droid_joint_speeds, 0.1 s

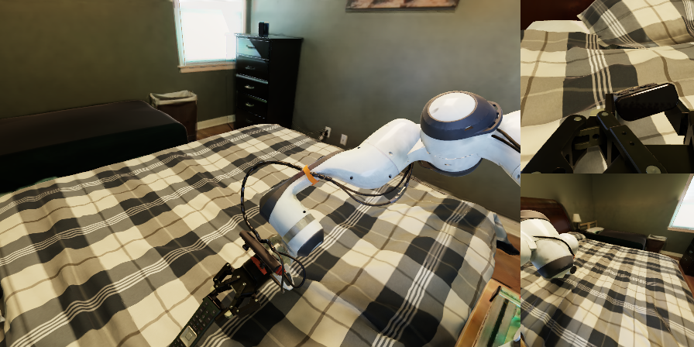R joints -30 72 51 -112 63 151 23, 507 390 118, 1 96 -27, 100 -1 1, 50. Camera 180 543 713, 65 -56 -52, -63 -78 5

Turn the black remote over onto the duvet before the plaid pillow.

[0.11, 0.06, -0.16, 0.09, -0.09, 0.16, 0.01, 0.90]
